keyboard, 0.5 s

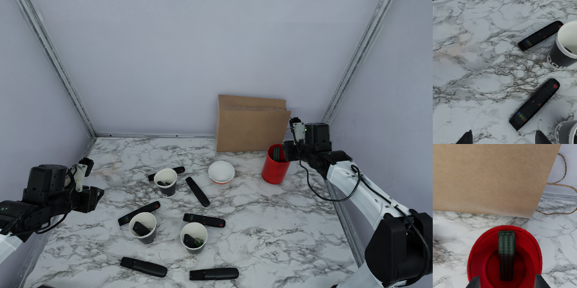R 288 620 575, -14 60 79, 99 0 17, 41. L -369 629 376, 14 72 68, 98 0 -20, 50. Camera 853, 2 73 68, 100 -2 0

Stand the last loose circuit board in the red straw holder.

esc
